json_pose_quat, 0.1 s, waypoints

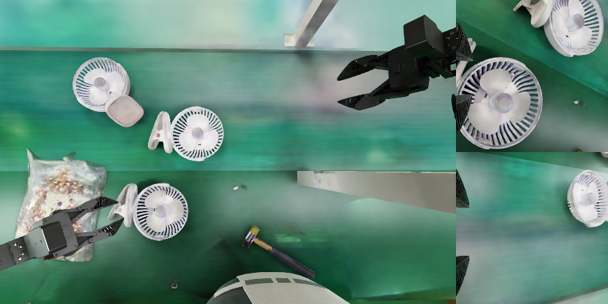R 465 -195 194, -3 55 -84, 100 -4 -6, 51. L 176 341 136, 21 -56 -80, -93 -36 1, 36. Camera 278 92 782, 7 -3 -100, 0 -100 3
{"right": {"position": [0.465, -0.195, 0.194], "rotation": [0.217, -0.695, -0.660, -0.185], "gripper": 0.051}, "left": {"position": [0.176, 0.341, 0.136], "rotation": [0.181, 0.783, -0.537, 0.255], "gripper": 0.036}}

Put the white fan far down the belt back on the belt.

{"right": {"rotation": [0.216, -0.695, -0.660, -0.185], "gripper": 0.052}, "left": {"position": [0.158, 0.360, 0.130], "rotation": [0.158, 0.841, -0.427, 0.292]}}
